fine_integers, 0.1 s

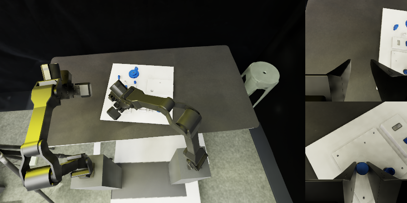R 313 92 45, 36 40 -84, 74 -67 0, 13. L 330 277 181, 57 0 -82, 1 -100 0, 32. Camera -115 -49 865, 47 -3 -88, -8 -100 0
31346,9177,4513,-25717,-11395,-7564,1332,32966,27673,18122,-29993,-84,-9315,3199

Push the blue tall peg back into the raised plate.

31588,8646,6341,-25815,-11212,-7599,0,32965,27673,18118,-29987,-91,-9320,3173
